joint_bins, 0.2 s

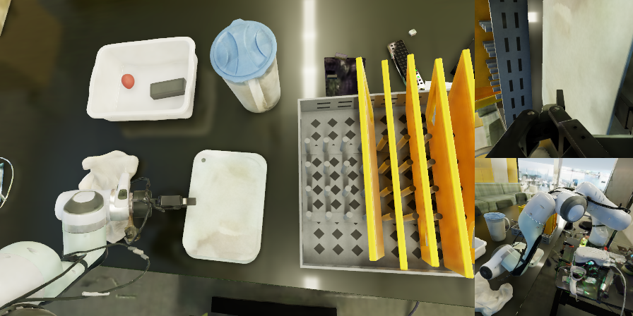R joints 41 65 -6 -84 -47 103 62, 542 155 53, 11 -88 -47, -3 47 -88, 53. Camera 453 -195 906, 25 24 -94, 6 -97 -24

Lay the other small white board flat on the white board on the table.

121 117 132 116 130 145 128 240
